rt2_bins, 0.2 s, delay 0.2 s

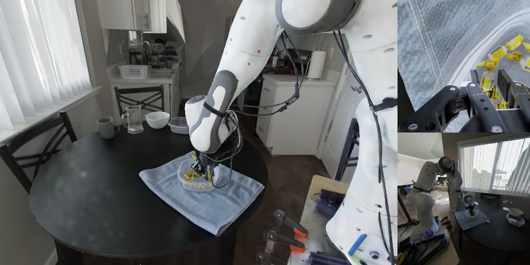R 499 -52 32, -8 -21 -97, 37 90 -22, 26. Camera 139 569 548, 51 -76 -41, -83 -56 2

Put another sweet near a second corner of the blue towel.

0 128 128 128 128 128 128 177
